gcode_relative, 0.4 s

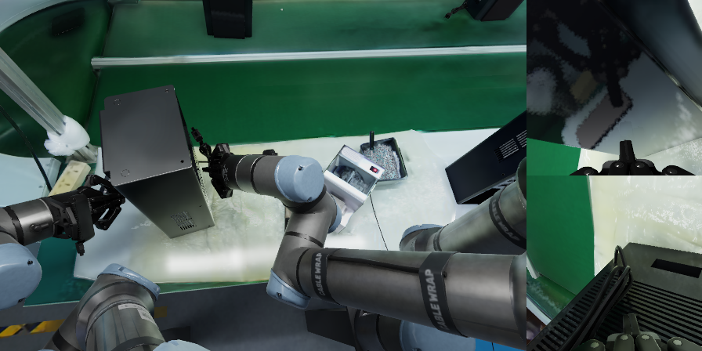R 402 71 160, 47 58 -67, -83 1 -56, 1. L 361 262 145, 50 -60 -62, -78 -1 -62, 1. Camera 77 0 753, 44 -10 -89, -11 -99 5

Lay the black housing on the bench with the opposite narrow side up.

T1 G91 G1 X2.2 Y-2.0 Z-1.6 A-1.0 B6.4 C0.5 S0.4
T2 G91 G1 X-0.2 Y-0.8 Z0.3 A-1.3 B5.5 C0.2 S0.0
